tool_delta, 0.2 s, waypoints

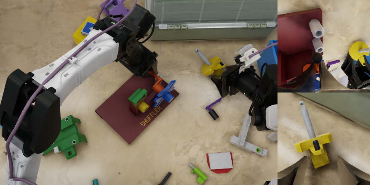R 242 820 398, -53 33 78, 83 1 56, 59. L 26 765 371, 26 95 17, 66 -30 69, 10. Camera 849, -1 93 38, 100 1 0

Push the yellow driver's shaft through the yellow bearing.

R500496502501500501501 L500500500500500500490
